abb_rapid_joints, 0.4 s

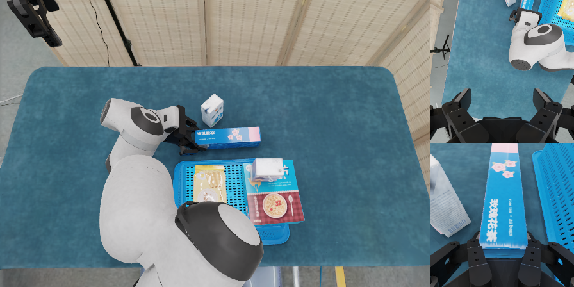R joints 64 59 -33 -84 -8 109 84, 554 15 21, 4 -71 -70, -100 -6 1, 47. L joints -2 8 4 -82 -1 90 31, 599 266 470, 0 0 -100, -96 -27 0, 85. Camera 209 -27 830, 38 0 -92, -1 -100 0
T_ROB_R: MoveAbsJ [64.1,59.3,-33.5,-83.7,-8.3,109.3,83.7], vmax, fine, tool0;
T_ROB_R: g_MoveTo 46.6;
T_ROB_L: MoveAbsJ [-2.0,8.5,4.3,-81.7,-0.6,90.0,31.3], vmax, fine, tool0;
T_ROB_L: g_MoveTo 84.6;

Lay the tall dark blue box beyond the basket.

T_ROB_R: MoveAbsJ [64.1,59.1,-33.4,-83.7,-7.7,109.2,83.6], vmax, fine, tool0;
T_ROB_R: g_MoveTo 46.7;
T_ROB_L: g_MoveTo 84.8;
